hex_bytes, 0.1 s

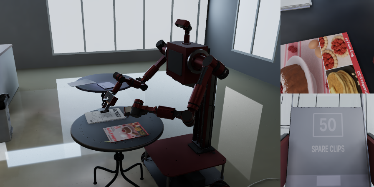R -295 819 1864, -51 82 -24, -41 1 91, 53. L -45 764 1637, -13 65 75, 99 1 16, 84. Camera 873, 0 34 94, 100 0 0

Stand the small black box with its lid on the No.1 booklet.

7DA7FD84F8008008008F9800800800800800800144
